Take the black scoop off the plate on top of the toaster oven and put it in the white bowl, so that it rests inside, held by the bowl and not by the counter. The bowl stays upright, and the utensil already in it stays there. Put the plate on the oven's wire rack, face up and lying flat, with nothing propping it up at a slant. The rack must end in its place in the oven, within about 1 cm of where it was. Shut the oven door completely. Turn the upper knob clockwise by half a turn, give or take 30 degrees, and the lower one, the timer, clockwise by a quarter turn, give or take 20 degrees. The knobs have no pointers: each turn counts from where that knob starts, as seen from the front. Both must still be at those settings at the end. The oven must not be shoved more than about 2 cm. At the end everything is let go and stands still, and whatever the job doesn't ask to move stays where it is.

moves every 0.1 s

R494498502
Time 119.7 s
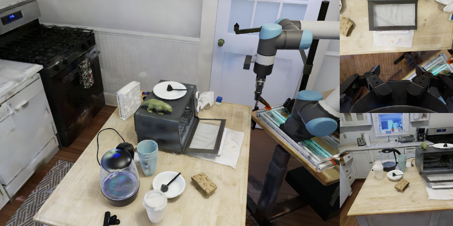C536 R597661507500600500533500594085

R477493507
R451488515
R420483526
R390483539500499500500
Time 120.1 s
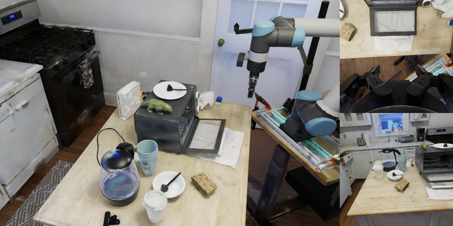C536 R590659509500600500533500595085

R406487534
R389493546
R375502559
R398504550
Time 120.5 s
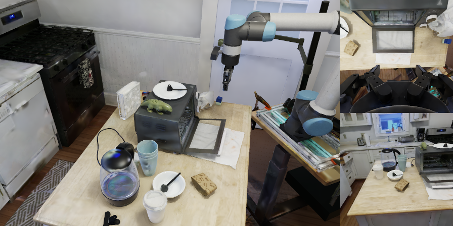C536 R564656519500600500532500595085

R385514563500499500500
R380524573
R404522561
R402531569500499499500
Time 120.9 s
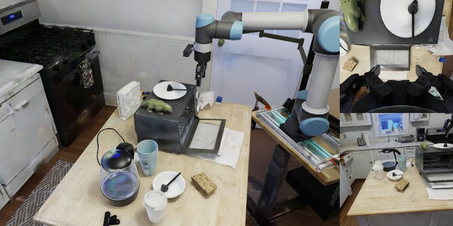C536 R533660536500600500531500595085

R408536570
R416539568500499499500
R433535557
R455526541
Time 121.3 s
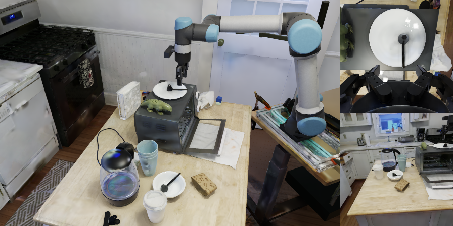C536 R513667551500600500530500595085

R474517525
R487510514
R494506507
R497504504
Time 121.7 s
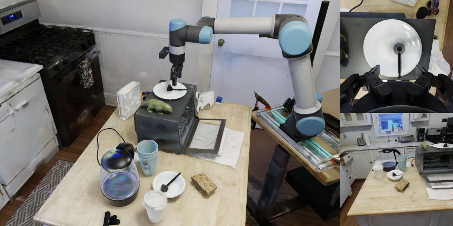C536 R509670556500600500530500595085

R499503502
hold
hold
hold
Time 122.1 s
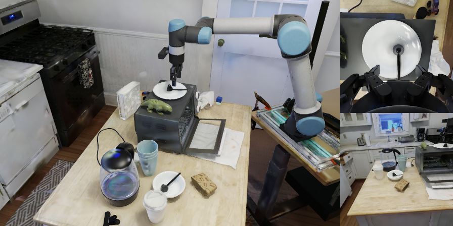C536 R508671556501600500530500595085

hold
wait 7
R500504501500499500460
R499511502500499500460
R498515502500499500460
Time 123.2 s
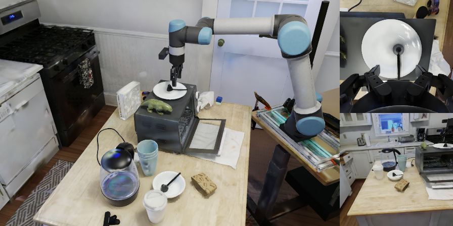C536 R509672556500600500530500595078

R498519503
R498520503500499500460
R498521503500499500468
R498520503500499500481
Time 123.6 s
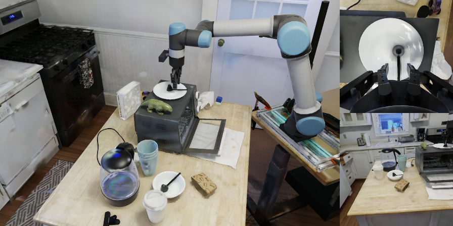C536 R508675557500600500529500596039

R499519503500500500481
R499517502500500500493
R499515502
R499512502
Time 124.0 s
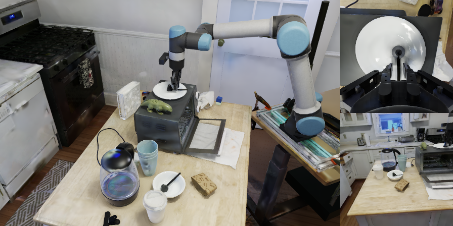C536 R508678557499600500529500596026

R499511502
R499508502
R500507502
R500506502500500499474
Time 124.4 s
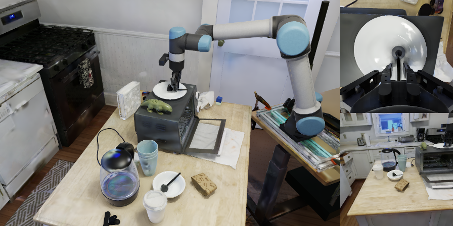C536 R508680557499600500529500596026

R500505502500500499474
R500504502500500499474
R500503501
R500502501500500499487
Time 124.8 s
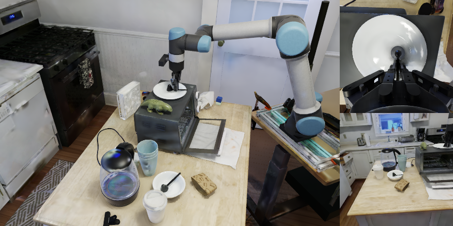C536 R508681557500600500529500596009

R500501500500500500491
R500501500500500500491
R500501500500500500491
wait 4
R501494500
R501488500
R502476489500496498491
R502465479500491498491
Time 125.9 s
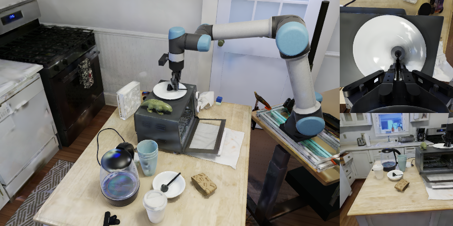C536 R508679557501600500528500596009

R504455460501484497491
R505447444501477496491
R506442432501473495491
R506452444501478496491
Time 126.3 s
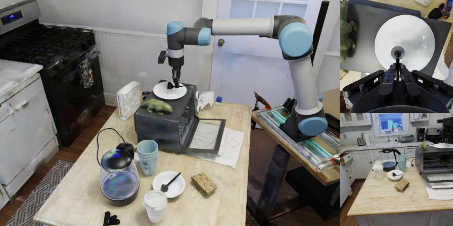C536 R509669546504600501513499599009

R506451440501476496491
R507450436501475496491
R507446429501472495491
R506457443501477496491
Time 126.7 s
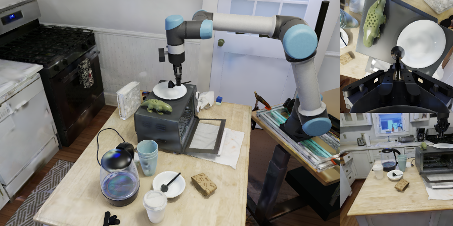C536 R510659533508600503495498600009

R507455439501476496491
R507453437501474496491
R508448430502472495491
R507458443501477496491
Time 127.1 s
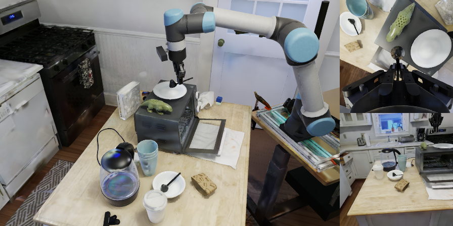C536 R511647517511599506472498596009

R507455439501476496491
R506467456501483497491
R504476468501488498491
R503485480501493499491
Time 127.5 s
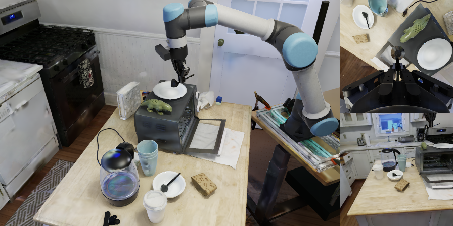C536 R512639506513599508457498590009

R502491489500496500491
R502494494
R502496496
R501497497
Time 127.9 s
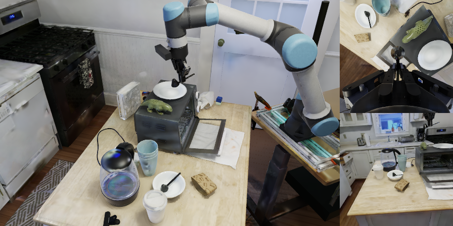C536 R512638504513599509455498589009

R501497498
R501498499
hold
hold
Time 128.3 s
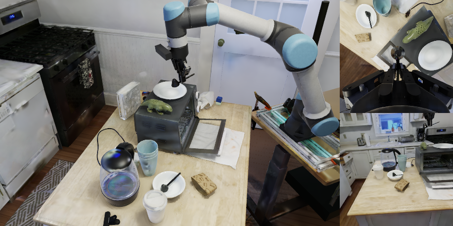C536 R513638504513599509455498589009

hold
hold
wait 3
R492516487500498499491
R475557452500494498491
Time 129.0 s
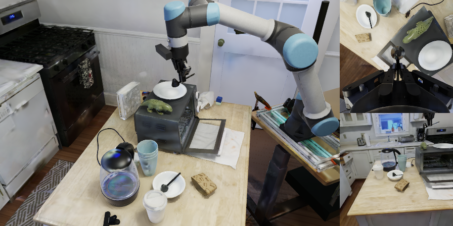C536 R512638503513599509454498589009

R460616403501488497491
R464610408501488497491
R474590426501491498491
R480625397501487497491
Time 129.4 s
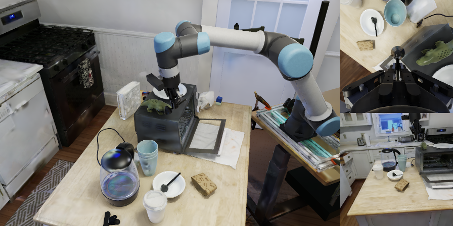C536 R504661483513599510447498585009

R488599419501490497491
R492580435501492498491
R501616407501488497491
R504594426501491497491
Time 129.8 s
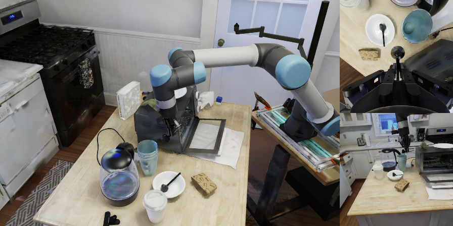C536 R501680467514598512441499581009

R513624403501488497491
R514598425501491497491
R517591431501491498491
R514564453501494498491
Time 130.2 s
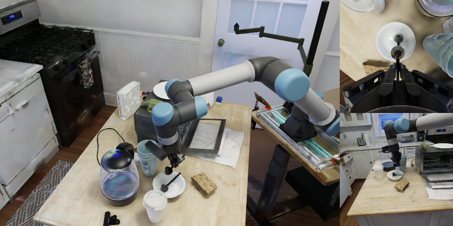C536 R504707445515598514434499575009

R510543470500496499491
R507527483
R504516491
R503510495
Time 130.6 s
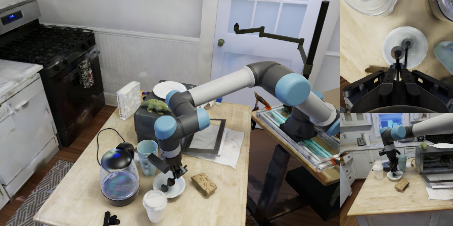C536 R505714440514598514432500573009

R502508497
R501506498
R501504499
R500502500
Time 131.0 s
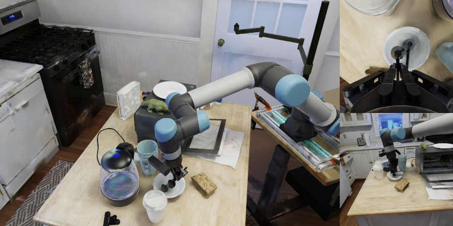C536 R506716439515598514432500573009

hold
hold
R499498501
R499498501
R499498501
R499498501
R499498501
R499498501
R499498501
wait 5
R500505499
R500511498
